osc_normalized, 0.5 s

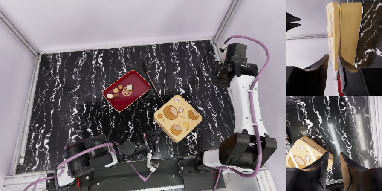R 335 -394 209, 47 -13 -88, -26 -97 0, 27. L 165 -125 69, 26 -95 -16, -10 14 -99, 20. Camera -19 -45 915, 41 -3 -91, -9 -100 -1

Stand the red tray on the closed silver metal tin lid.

[0.000, 0.000, 0.000, 0.000, 0.000, 0.000, 0.37, -0.002, -0.004, -0.003, 0.000, 0.000, -0.005, 0.53]
